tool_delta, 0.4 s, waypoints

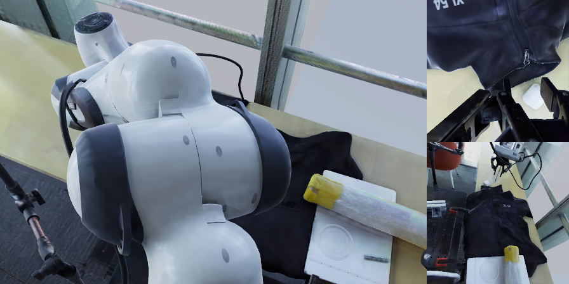R -198 856 566, 4 100 -2, -51 1 -86, 39. Camera 1036, 0 85 53, 100 0 0

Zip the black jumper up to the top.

R511514483498495504501
